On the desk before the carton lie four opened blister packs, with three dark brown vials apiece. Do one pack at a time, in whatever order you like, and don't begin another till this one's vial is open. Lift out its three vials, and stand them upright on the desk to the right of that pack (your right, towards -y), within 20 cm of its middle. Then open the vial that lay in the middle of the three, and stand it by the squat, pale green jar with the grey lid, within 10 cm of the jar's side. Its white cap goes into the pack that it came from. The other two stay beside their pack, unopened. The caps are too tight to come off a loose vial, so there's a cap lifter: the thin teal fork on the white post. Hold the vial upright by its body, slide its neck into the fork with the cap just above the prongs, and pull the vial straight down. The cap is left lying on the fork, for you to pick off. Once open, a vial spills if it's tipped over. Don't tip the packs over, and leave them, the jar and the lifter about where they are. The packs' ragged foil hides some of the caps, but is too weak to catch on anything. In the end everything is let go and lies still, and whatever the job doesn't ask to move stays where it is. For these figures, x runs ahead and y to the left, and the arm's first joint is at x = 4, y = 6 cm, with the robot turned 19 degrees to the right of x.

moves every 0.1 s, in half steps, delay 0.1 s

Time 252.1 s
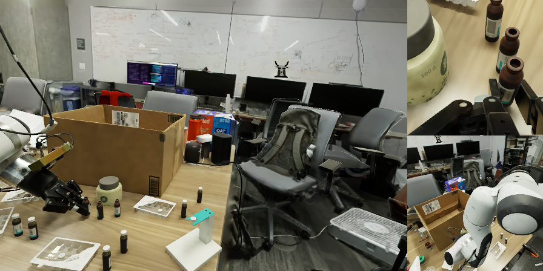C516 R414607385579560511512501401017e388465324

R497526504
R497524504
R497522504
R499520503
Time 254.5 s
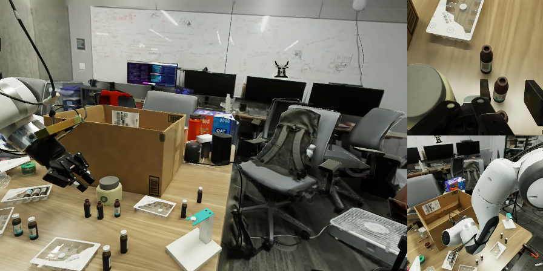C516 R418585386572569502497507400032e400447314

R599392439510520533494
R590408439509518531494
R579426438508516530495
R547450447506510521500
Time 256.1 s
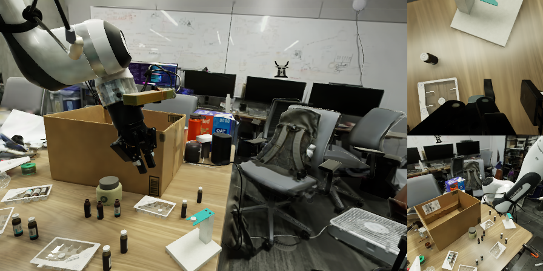C516 R466562370538592492458510410026e425428285

R552504465511510521500
R550510466512512523500
R561518465513514525500
R548514471510510520500
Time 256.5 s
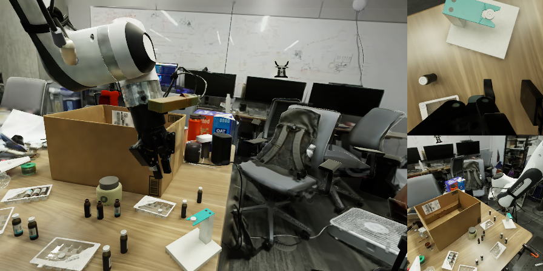C516 R476563366528596493450508414026e428428284

R548528476510512520500
R547540479511514521500
R553548480512516523500
R550540484509512518500
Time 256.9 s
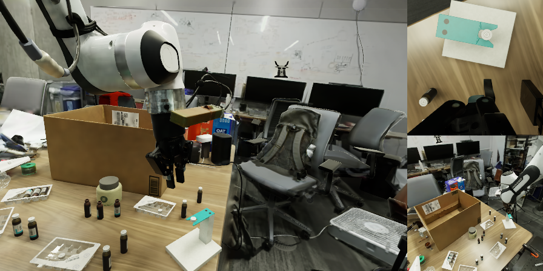C516 R485567362517598495442506419026e431429286

R544538489507510514500
R533536495506508513500
R524534499508506512500
R521532501507506510500
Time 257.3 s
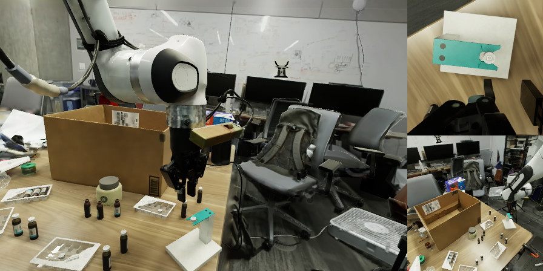C516 R491573359508600496435503424026e434431291

R516526501506504508500
R514520502505504506500
R513514503505502506500
R510512502507502505500
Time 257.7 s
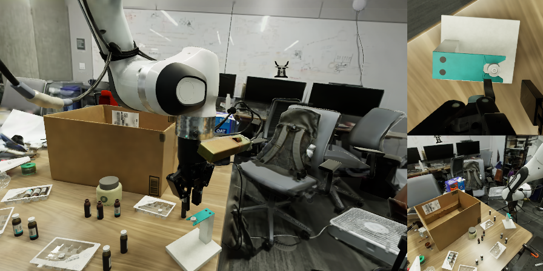C516 R494578358504600498433501426026e436434295

R510512502506502504500
R511512499506502504500
R507506501
R505502502
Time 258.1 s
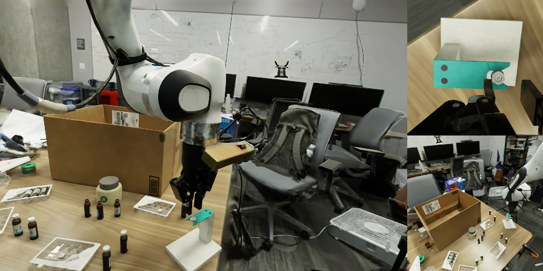C516 R495581358501600499431500428026e438435297

R502496504
R500494504
R500494504
R499494503
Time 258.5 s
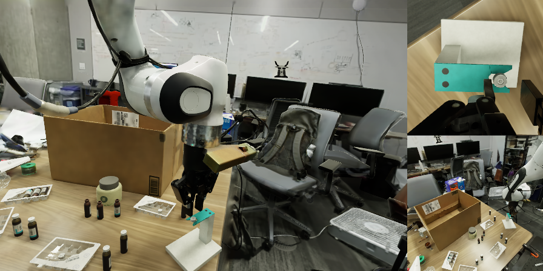C516 R496581358501600499431500428026e439436298

R500494500
R499494498
R496496497
R496496496
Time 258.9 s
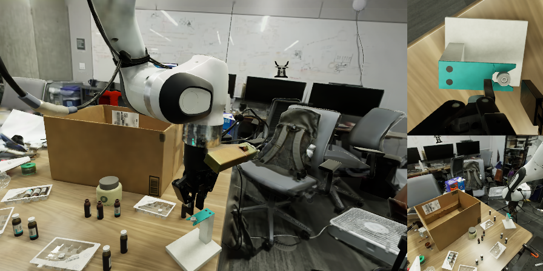C516 R496581359501600500431501427026e439436298

R496496496
R496496496
R496496496
R496496497
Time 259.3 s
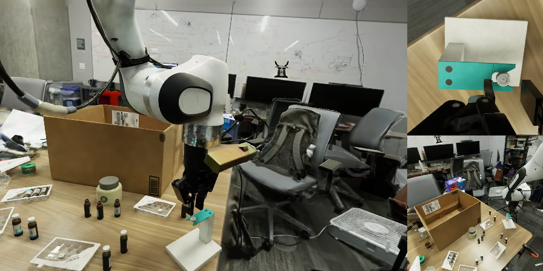C516 R496581358501600500431501427026e439435297

R497496499
hold
hold
hold
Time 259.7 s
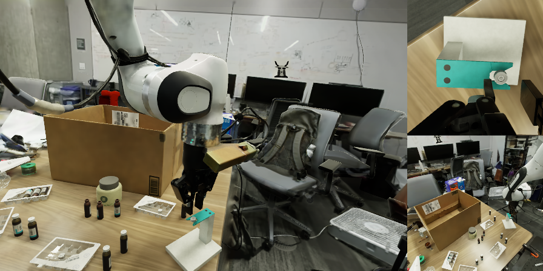C516 R496580358501600501431501427026e438435297

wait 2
R502512499
R502520499
R503528501
R504528503
R504530504
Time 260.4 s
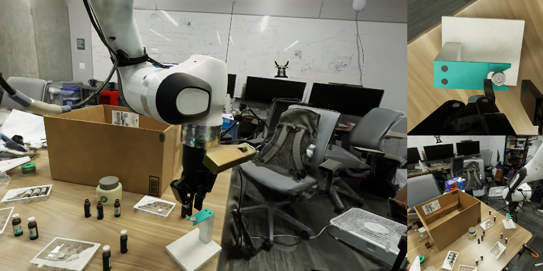C516 R495581358501600501431501427026e438435297

R506530504
R506528504
R506526504
R507526505
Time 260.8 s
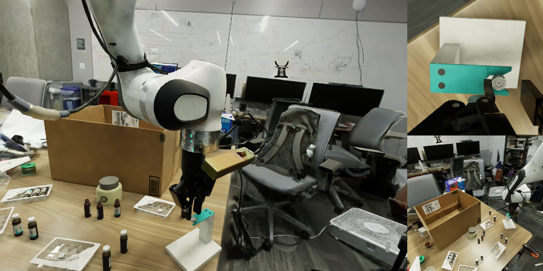C516 R495584357501600501431501427026e439436299

R507522505
R507520505
R508516507
R506514508
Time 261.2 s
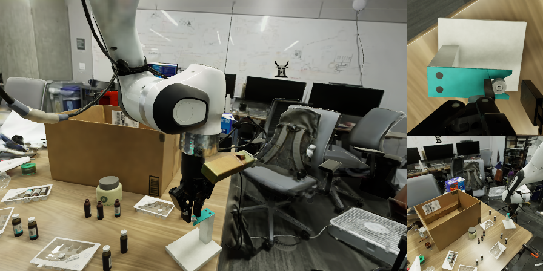C516 R495585357501600501431501427026e439437300

R506512508
R506512508
R508512507
R507508505
R504506504
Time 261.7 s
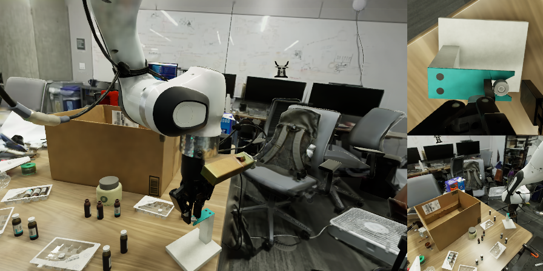C516 R495587358501600501431501427026e440438301

R504502503
hold
hold
hold
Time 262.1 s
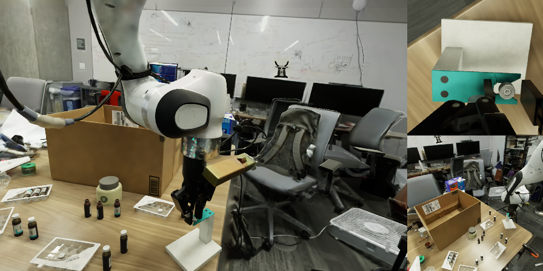C516 R496588358501600501431501427026e440438302

hold
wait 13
R497498499500500500473
R497498499498500501473
R496500497498500501475
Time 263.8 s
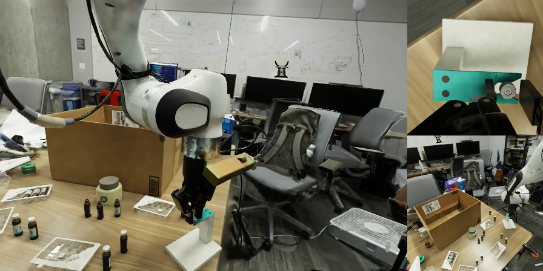C516 R496587358501600501431501427019e440438302

R496500497498500501485
R496492497498500501486
R497486499498500501486
R478472500501500502486
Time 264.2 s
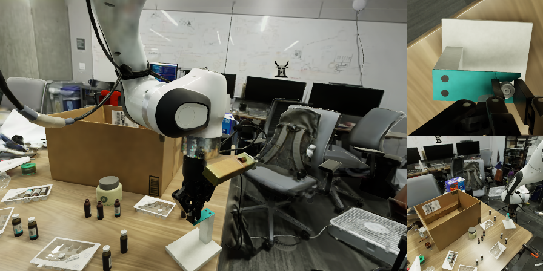C516 R496587358501600501431501427013e440438301

R459460503
R432466503
R409474505501500502490
R397486505
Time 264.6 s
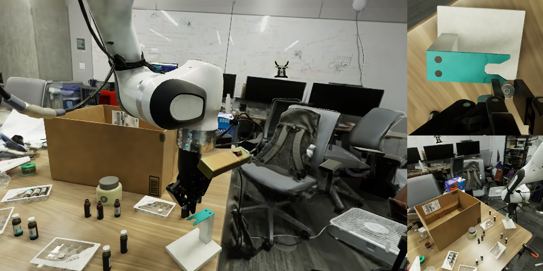C516 R491583359499600502432501427013e438435298

R424492500
R428498503
R428500505501504497490
R417502508
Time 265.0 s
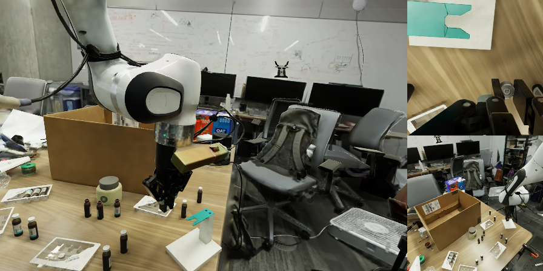C516 R477582360497600502432499426013e434433294

R437500507
R433500509
R428500509503504496490
R418502510503504496490
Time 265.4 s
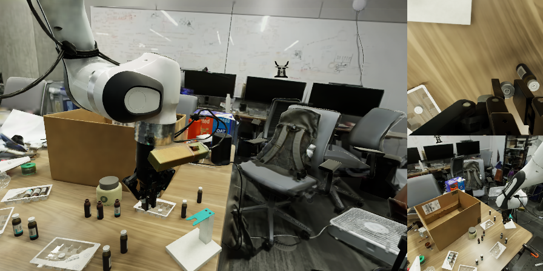C516 R466582360496600502432499426013e431431293

R436502510503504496490
R431502510503504496490
R428504512503504496490
R415506513504504498490
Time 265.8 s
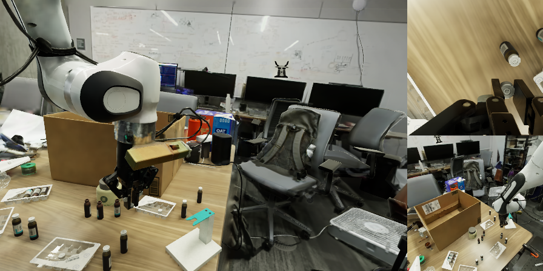C516 R455583361495600502433499426013e428431292

R434504511504504498490
R430504513505506497490
R426506513505506497490
R411506515504506498490
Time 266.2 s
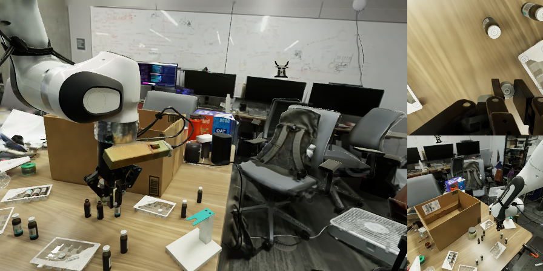C516 R444584362495600503433499425013e425430291

R430506513504506498490
R427506514504506500490
R424508513504508500490
R411510515504508500490
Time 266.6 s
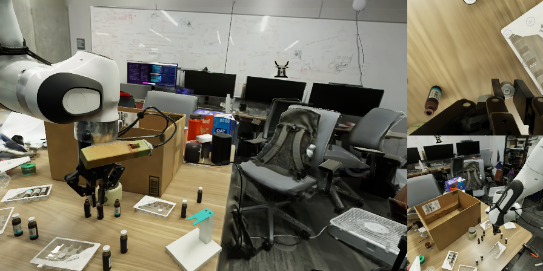C516 R433584363495600504433499425013e423430292

R430510513504506498490
R426512513504506498490
R422516514504506500490
R412520517504506500490
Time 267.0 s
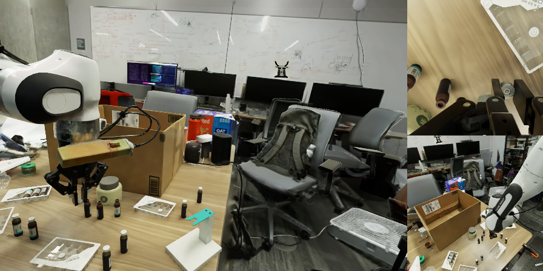C516 R422585364495600505433500426013e420430292

R431520514502506499490
R428522516502506499490
R424524518502508499490
R411526522504506500490
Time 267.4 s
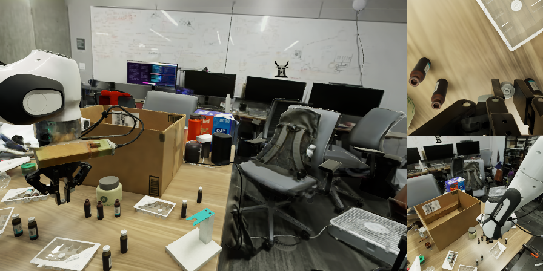C516 R411586364494600505433500426013e417431293

R428524521503506501490
R422528523503506501490
R419530525503506501490
R406532527503506501490
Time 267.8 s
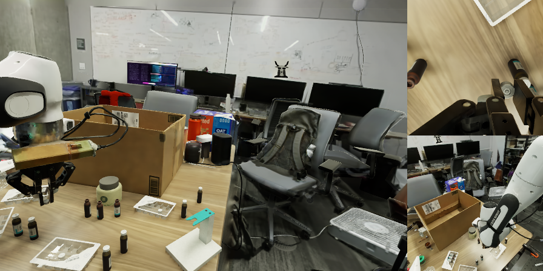C516 R400587364493600506433500425013e413432295

R425530524502506499490
R420532524502506499490
R419536525503506501490
R408538526504506500490
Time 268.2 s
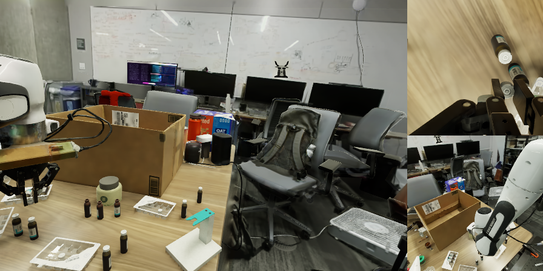C516 R389590365493600506433500426013e409434298

R427534523503506501490
R421538522503506501490
R418542523503506501490
R407546524503506501490
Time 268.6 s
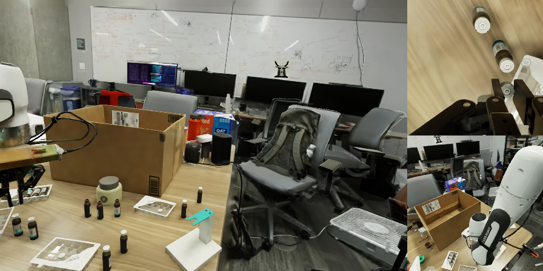C516 R378592366492599507433500426013e405436301

R426542522503506501490
R423550521504506500490
R424554522504506500490
R421558522504506500490
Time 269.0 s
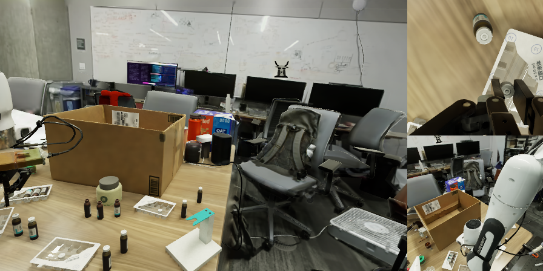C516 R368596368491599508433500426013e399440305

R429554520
R451558518
R471560519
R487558518
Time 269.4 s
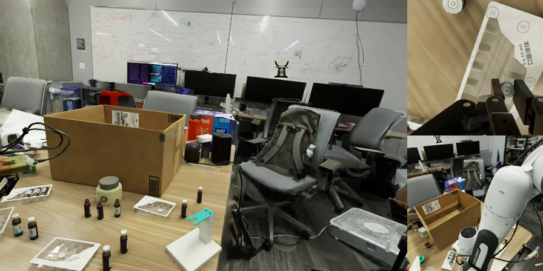C516 R359601368491599509433500426013e394444309

R490550516
R489544514
R488540513
R488538513
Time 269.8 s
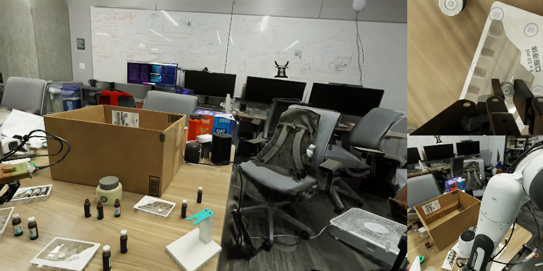C516 R359606369491599509432501426013e392448312

R489536510
R489536510
R489536510
R489532510
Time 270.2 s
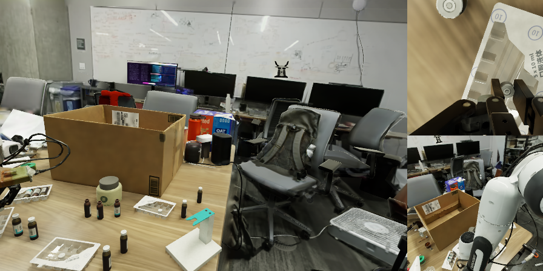C516 R359609369492599509432501426013e391450314

R489528510
R489524510
R490520512
R491518509
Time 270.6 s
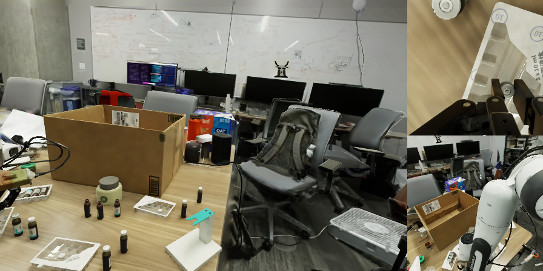C516 R359611369491599510432501427013e391452315

R495512507
R497506504
hold
hold
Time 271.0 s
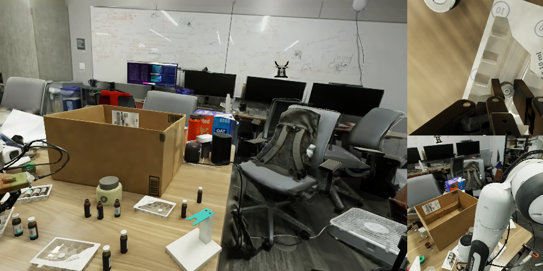C516 R358613370491599510431501428013e390454317

R502496499
R501496497
R501496497
R501496497
R501496497
R501496497
R501496497
R501496497
R501496497
R501496497
R501496497
R501498497
R503498496
R503500496
hold
